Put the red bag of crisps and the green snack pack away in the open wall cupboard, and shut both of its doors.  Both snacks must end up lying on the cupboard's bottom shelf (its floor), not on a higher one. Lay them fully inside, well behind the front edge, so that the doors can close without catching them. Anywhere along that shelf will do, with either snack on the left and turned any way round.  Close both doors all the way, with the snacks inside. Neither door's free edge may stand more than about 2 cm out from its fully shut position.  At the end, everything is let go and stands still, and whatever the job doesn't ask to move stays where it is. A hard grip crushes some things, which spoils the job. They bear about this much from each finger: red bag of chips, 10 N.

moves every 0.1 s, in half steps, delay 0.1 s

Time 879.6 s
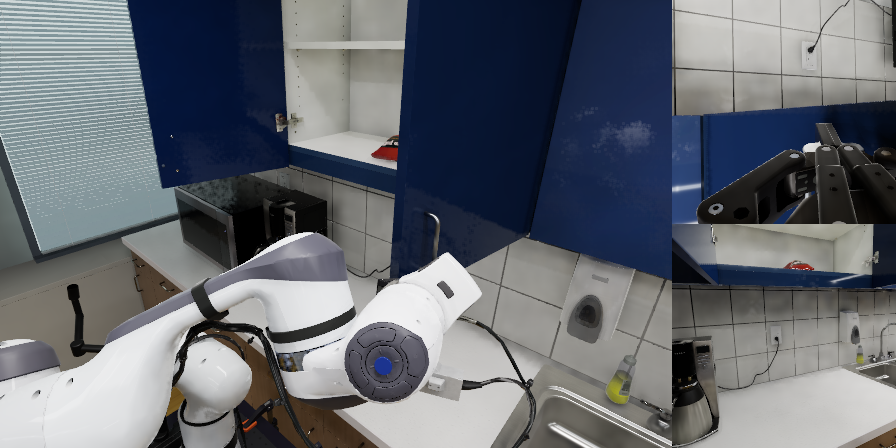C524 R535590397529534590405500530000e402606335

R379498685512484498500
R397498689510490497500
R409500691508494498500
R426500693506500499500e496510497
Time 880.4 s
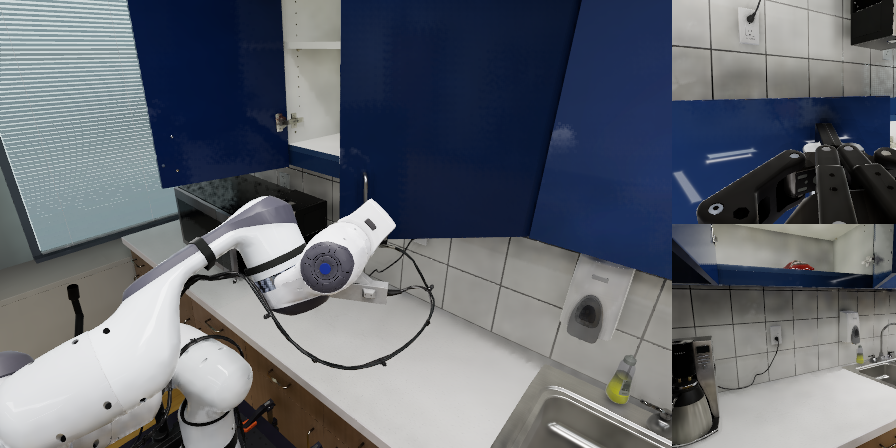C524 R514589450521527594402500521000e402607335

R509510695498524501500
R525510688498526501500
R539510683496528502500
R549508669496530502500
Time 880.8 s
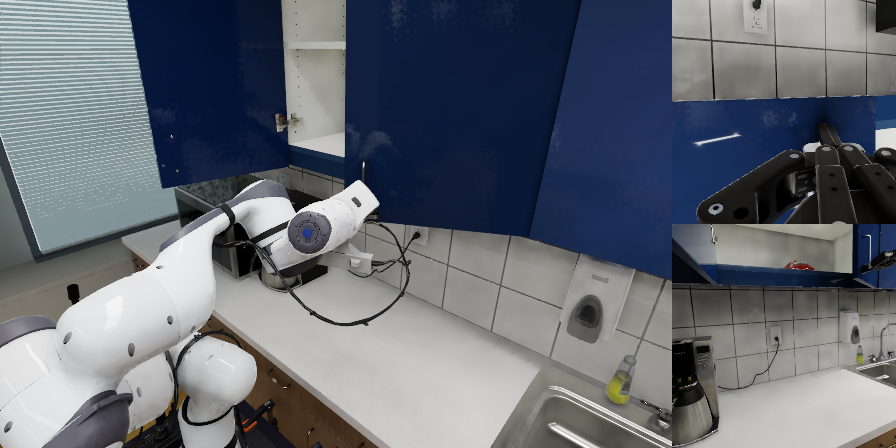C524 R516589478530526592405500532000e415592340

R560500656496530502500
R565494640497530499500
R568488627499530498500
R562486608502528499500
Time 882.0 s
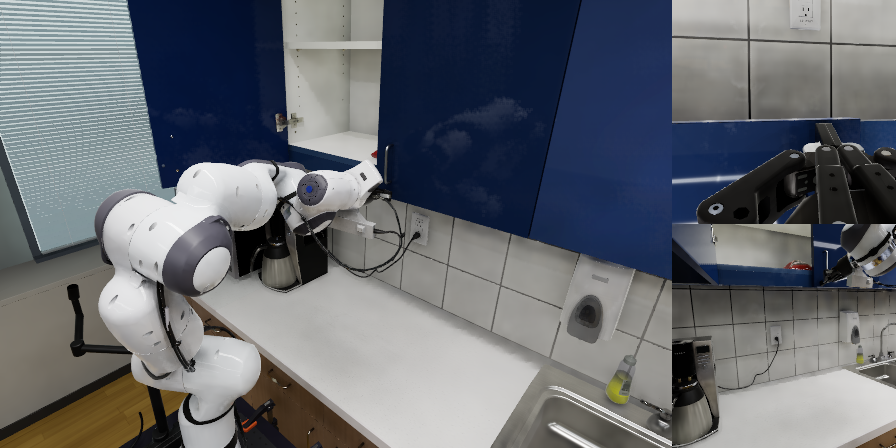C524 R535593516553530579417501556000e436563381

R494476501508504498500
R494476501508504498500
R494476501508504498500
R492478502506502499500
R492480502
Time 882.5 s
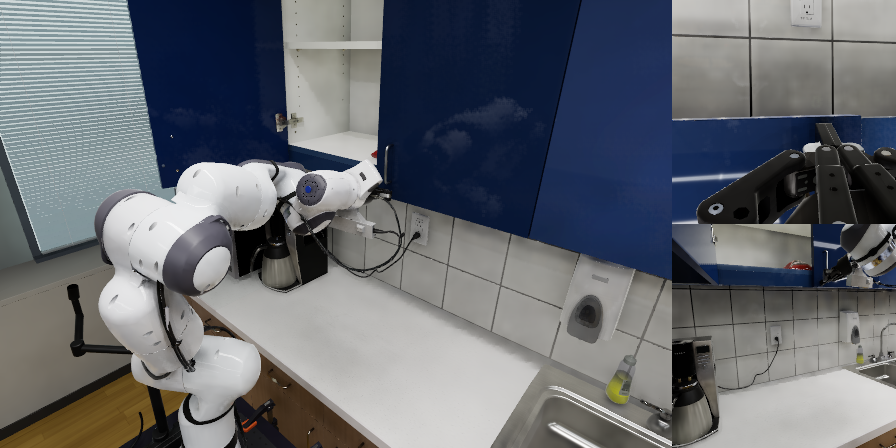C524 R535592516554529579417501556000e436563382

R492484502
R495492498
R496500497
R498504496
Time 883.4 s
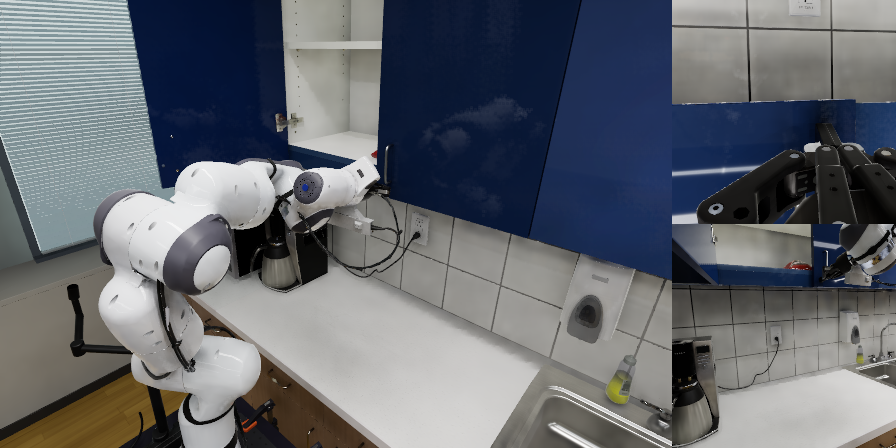C524 R534589516555527579418500557000e436563382

R499506494
R497506495
R496504497
R496502497
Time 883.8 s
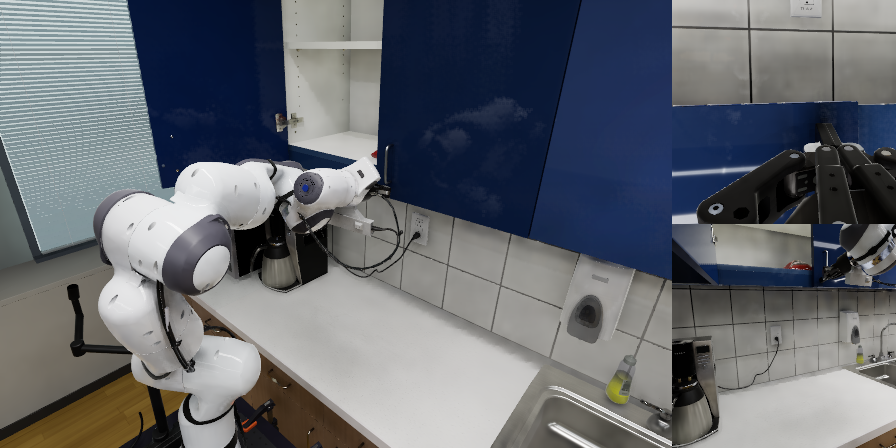C524 R534590516555527579418500557000e436563382

hold
hold
hold
hold
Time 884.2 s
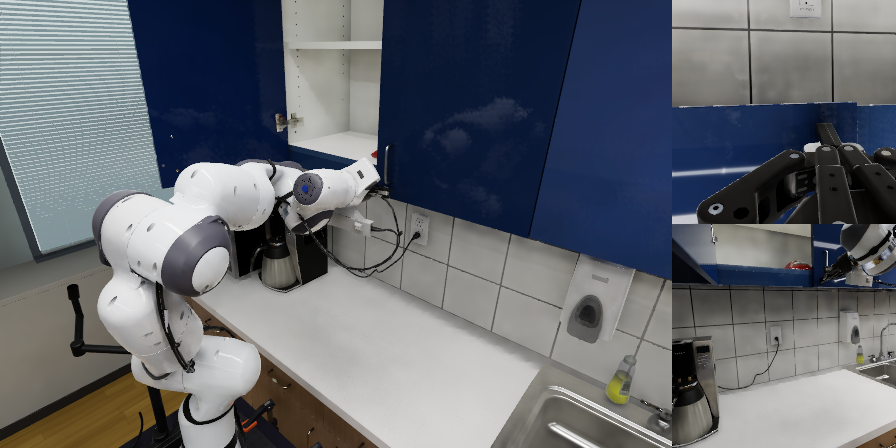C524 R534590516555527579418500557000e436563381

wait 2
R487500489
R475500475
R434500449498498501500
R398500427496496505500
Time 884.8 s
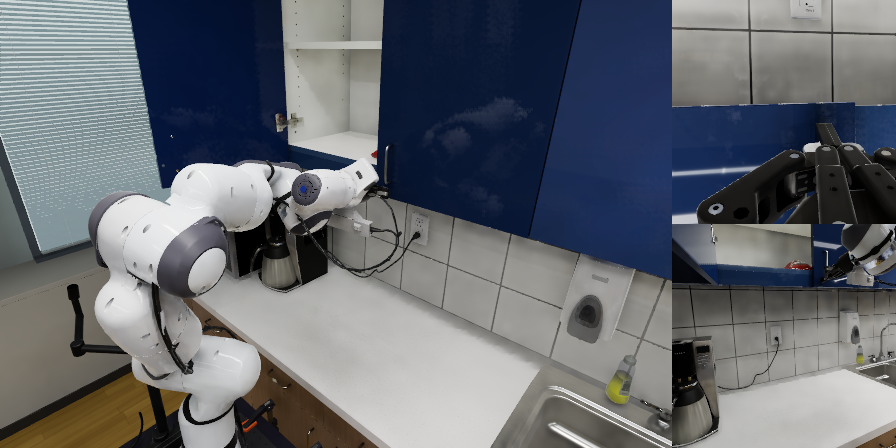C524 R533590514555528579418501557000e432564379

R354500439489490508500
R327498456481486510500
R313498481475482513500
R311502499471482513500
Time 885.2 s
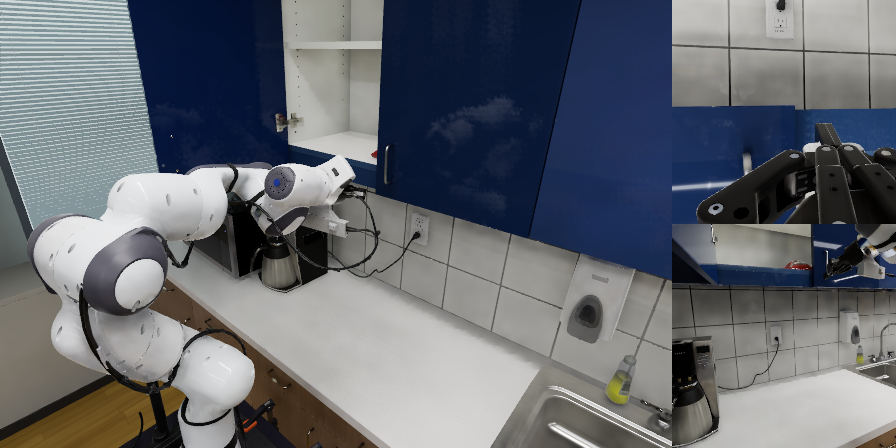C524 R513590509549535580414501552000e413569373

R317502509469482514500
R322502515469484514500
R327496520472486515500
R327488524475490513500e451540485
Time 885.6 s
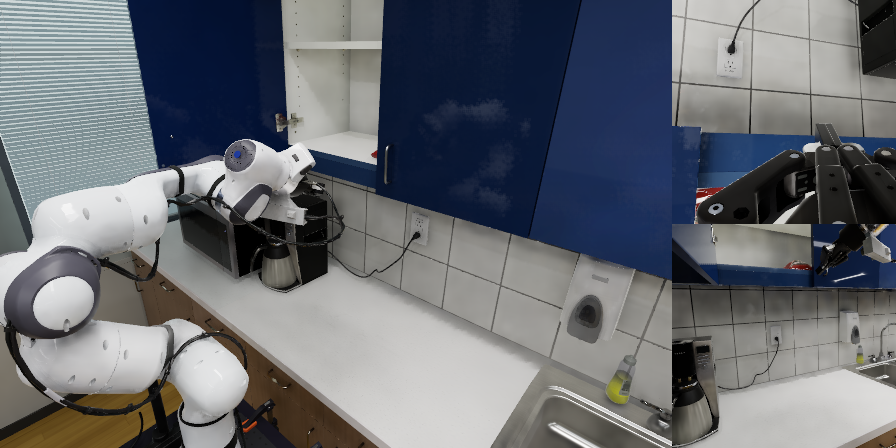C524 R484591511537552577409503542000e392578369

R326482527479496511500
R324482526482500509500
R320480523489506508500
R318480520494510506500
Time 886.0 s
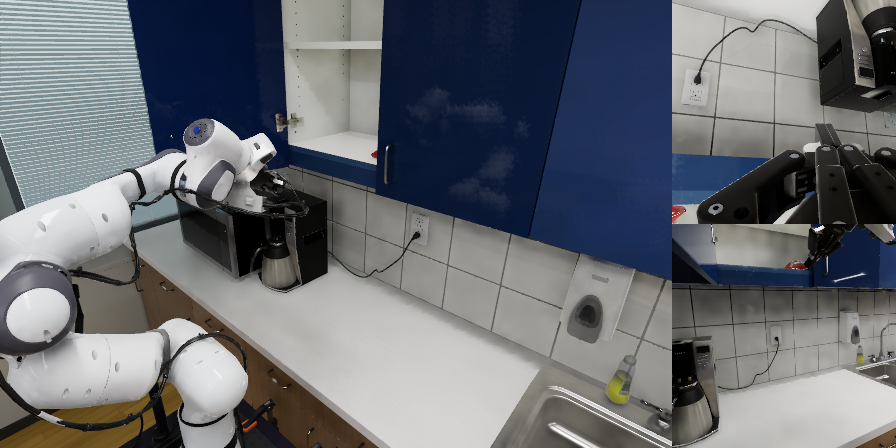C524 R457591513532563571408503539000e384586366

R319480513498518501500
R319480508502524499500
R320480503506532494500
R321478500510538493500
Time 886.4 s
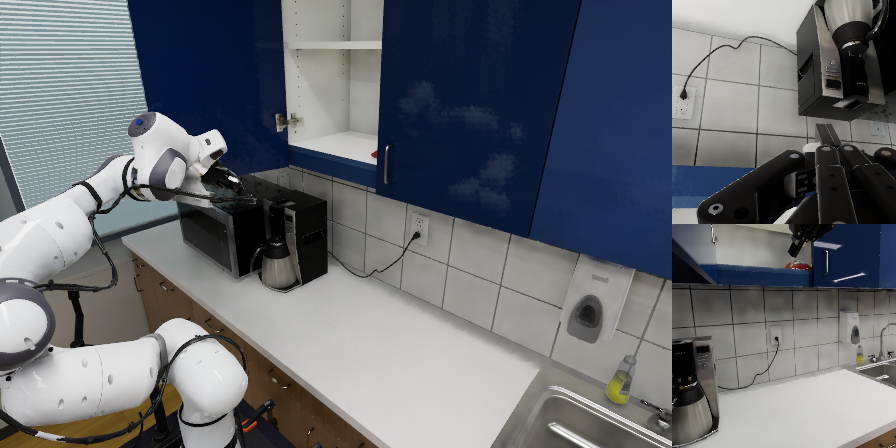C524 R430591515536565567411502546000e376595365

R322478497515544490500
R321476496517546489500e421594547
R317476497518548486500e426584562
R315476501519548485500
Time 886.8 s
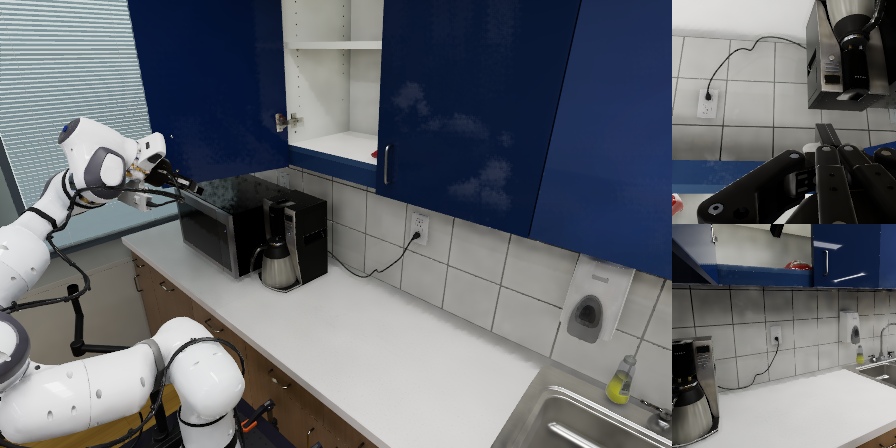C524 R403591512553559561423503564000e365609367

R316478528518542488500
R318480554517538489500
R338484600512528493500
R359486636507520496500e478460688
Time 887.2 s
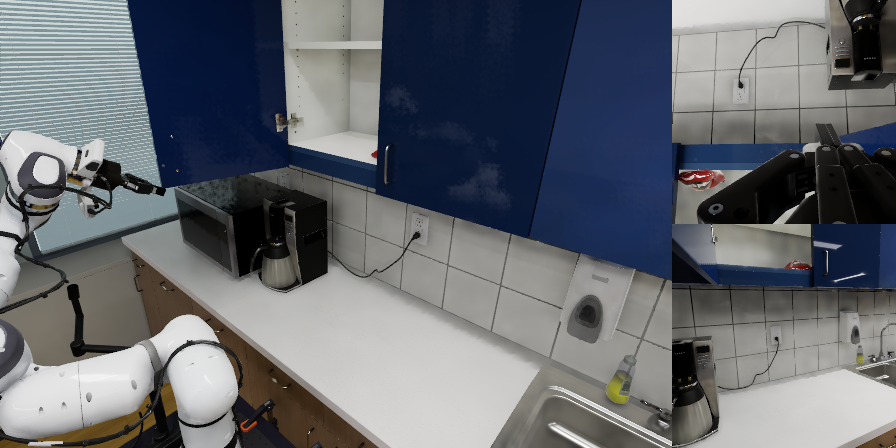C524 R378591514570549552440502580000e356619379

R385486663503510501500e498442700
R400486673498502505500
R413480655497496511500
R418474635498492513500
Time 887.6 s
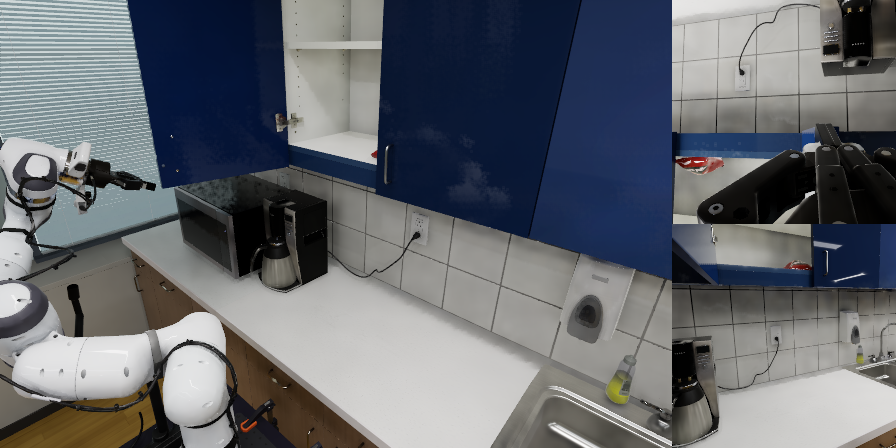C524 R365594535578542546449502586000e353619404

R424470595497490515500
R429472563497488515500
R438472533497488515500
R447476515497488515500
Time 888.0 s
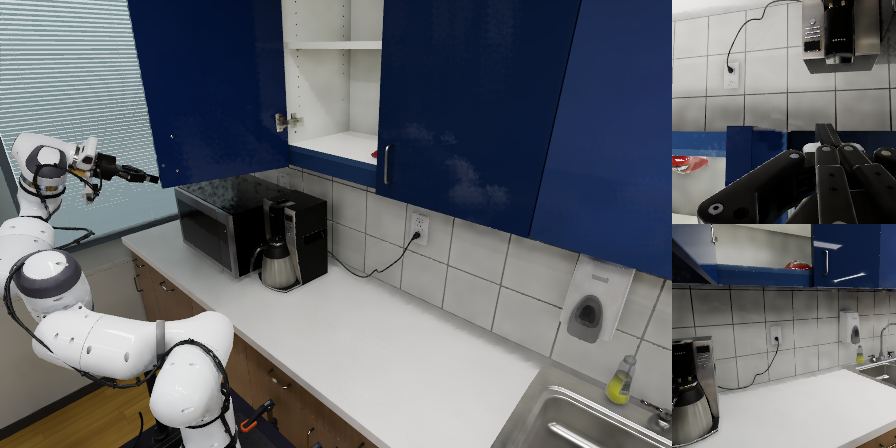C524 R360594550579542544450503587000e357615423

R453478505497488515500
R461482503499488514500
R465484503499488514500
R469486505498490513500
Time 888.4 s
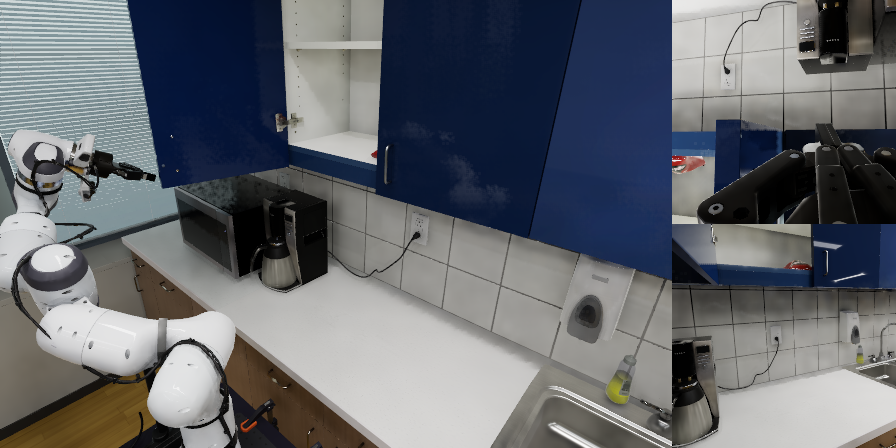C524 R358592551579542545449502586000e358613426

R472488503498490513500
R480490504498492510500
R490494503498496505500
R496500502
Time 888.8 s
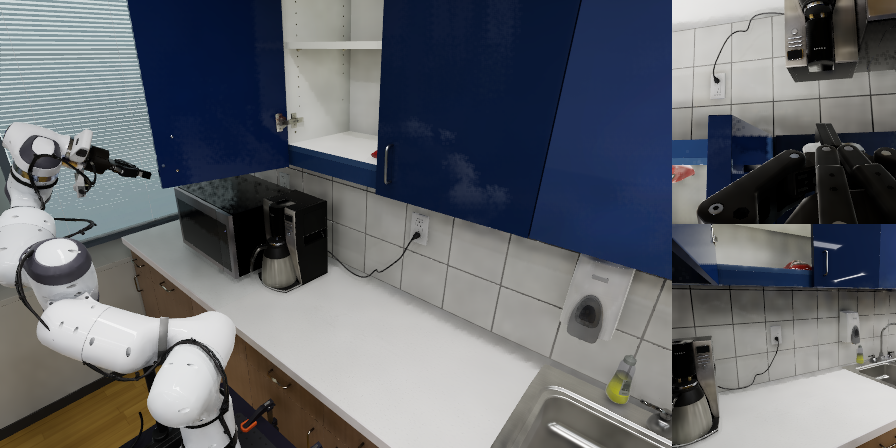C524 R354590551574547548446500584000e360610427

R499506503
R501506502
R503506501
hold
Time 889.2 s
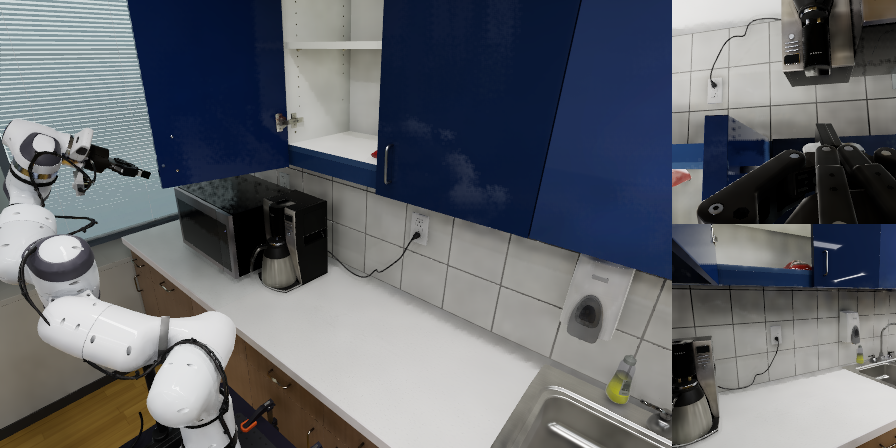C524 R354591552573549548445500583000e360609427

hold
hold
R504498498
R504498498
R505496497
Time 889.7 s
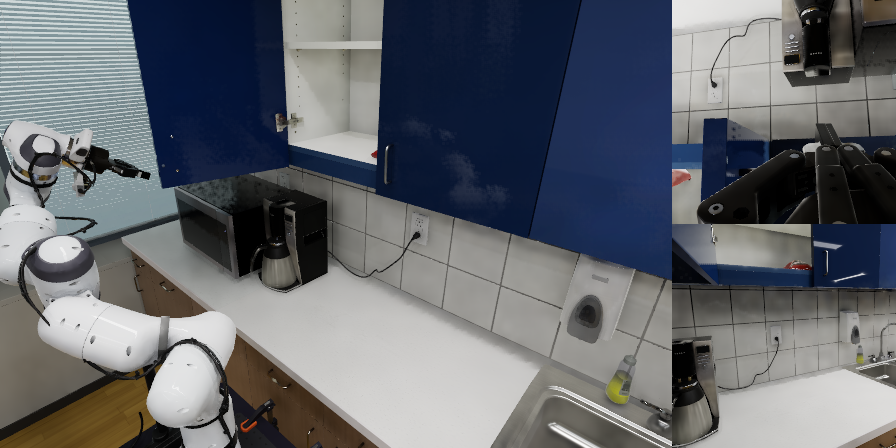C524 R353591552573548548445500584000e360609428

R505496497
R514496501
R523498508
R549500519
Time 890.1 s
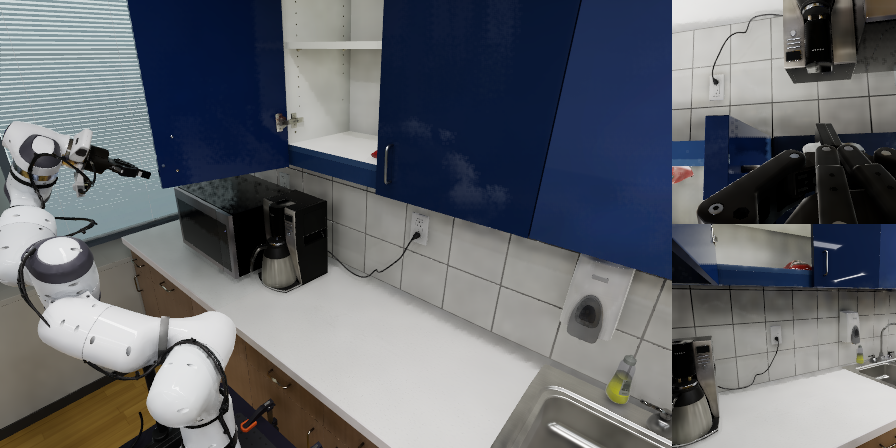C524 R354591552574547548446500584000e360610428

R570500533
R579500530
R584500521497496499500
R563502496497496499500
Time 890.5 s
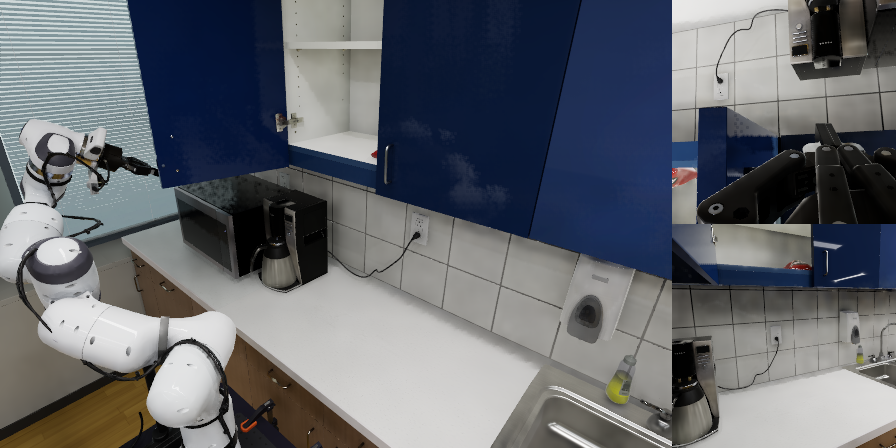C524 R364590555575547546448499586000e360610427

R543504475
R535506450497498499500
R536508436498500496500
R551508421498504496500
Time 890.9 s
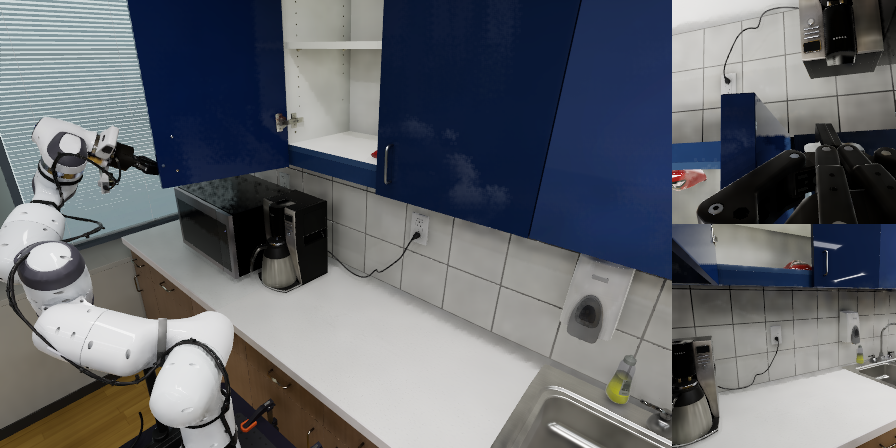C524 R372590552575548544450498587000e358610422

R568506410497508495500
R597506392498514492500
R619506378498516488500
R641506368499518485500
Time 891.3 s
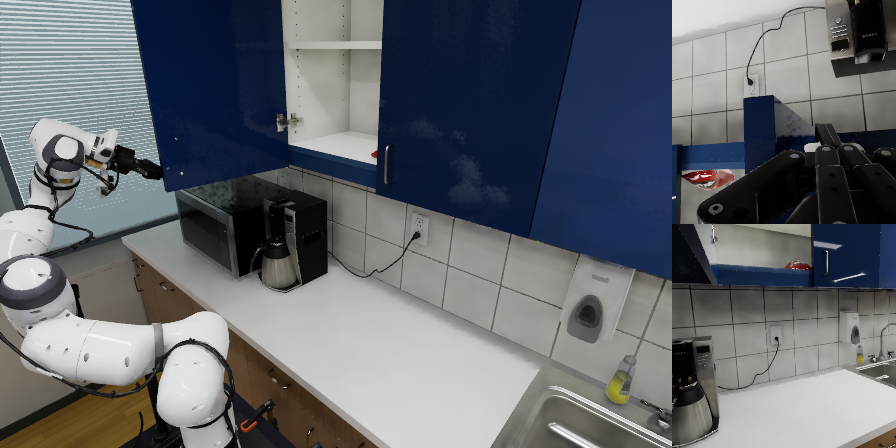C524 R380589539578548539456497590000e355613410

R653508366500516484500
R666510373502512483500e493544372
R676510379501508481500e503538374
R687512391500504482500
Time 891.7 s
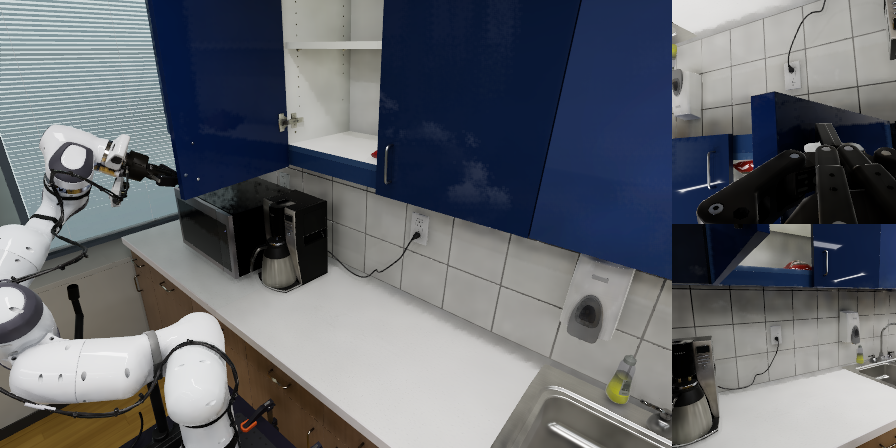C524 R400588521584544532466497594000e353617396

R692514400496502484500
R697516418497500486500
R699516431496500484500e517498434
R702516449494496485500e519482451
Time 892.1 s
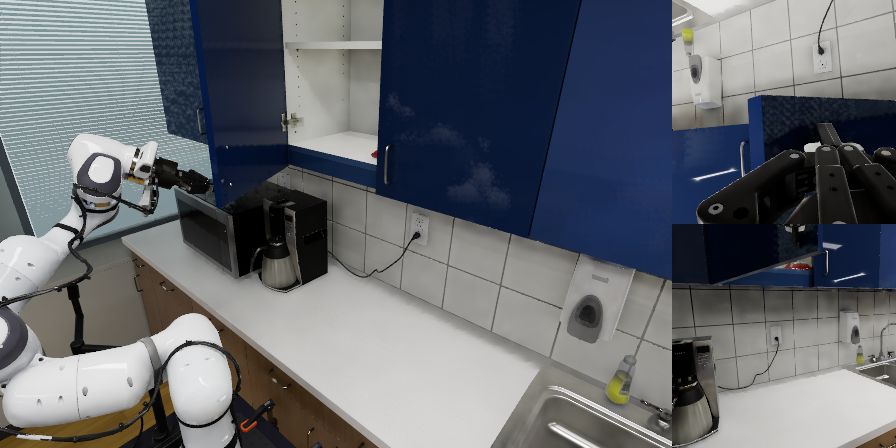C524 R426588508587540529470495595000e354619384

R700516464494490485500
R698518485492484489500
R696520502493480490500
R694522524491476491500
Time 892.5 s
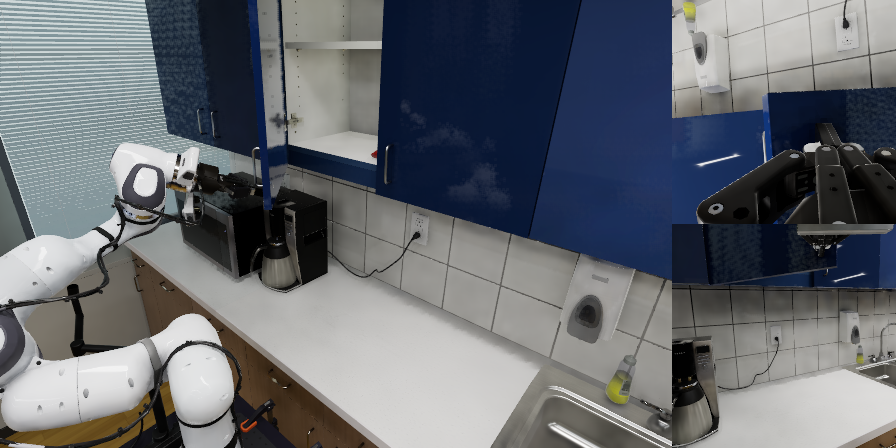C524 R456587501589534531469495595000e356616382

R693524540491476491500
R687524557489474492500
R681526571490474494500
R663526585491470496500
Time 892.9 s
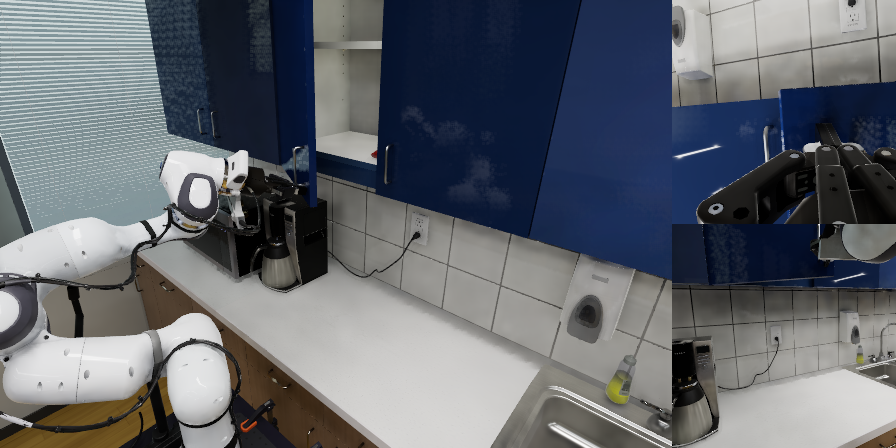C524 R484587503587530539461496592000e361603390

R650526595491468496500
R630526600492466498500
R615522606492464498500
R592518605493466499500
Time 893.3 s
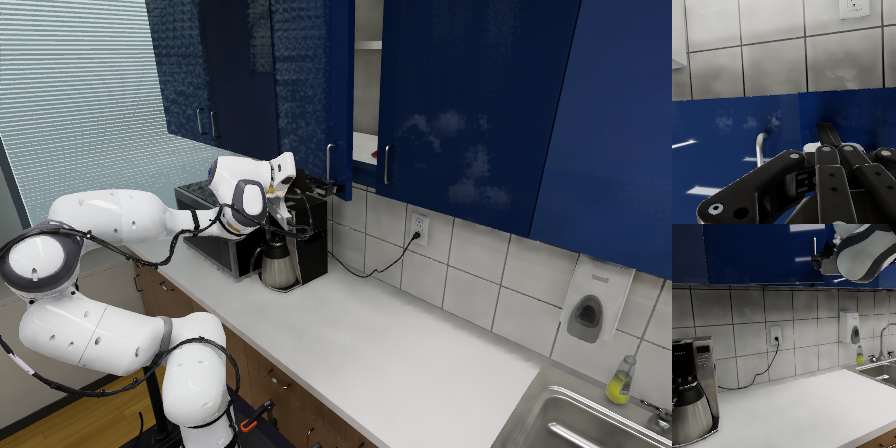C524 R507588511584527547452497588000e373585403

R577516602495468498500
R552514590495472498500
R536514581495476498500
R515512567494480497500
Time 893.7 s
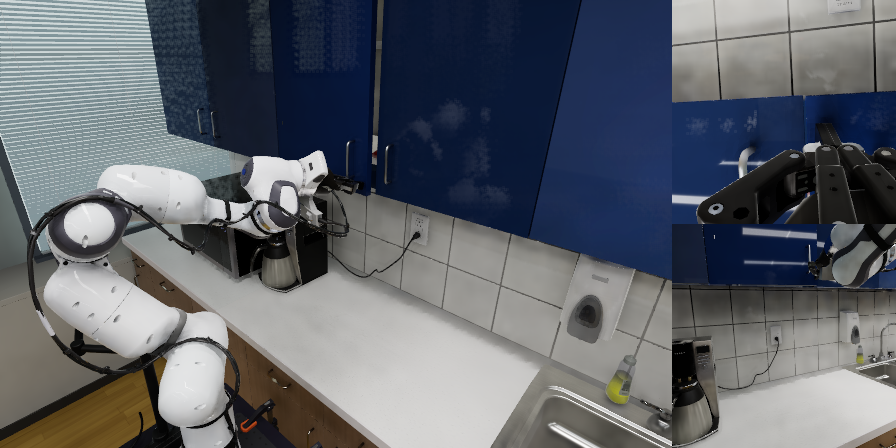C524 R521588519579527555444497583000e389572410

R501512558494484497500
R490512549494486494500
R483512541494488494500
R481512537494488494500
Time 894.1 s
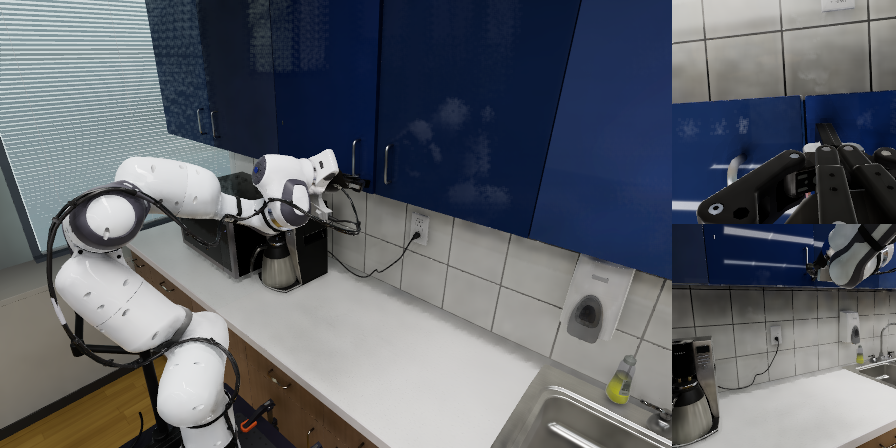C524 R524588523577528557441496581000e396569412

R479514534493488495500
R481514533493488495500
R481514533494490497500
R484514529496490497500
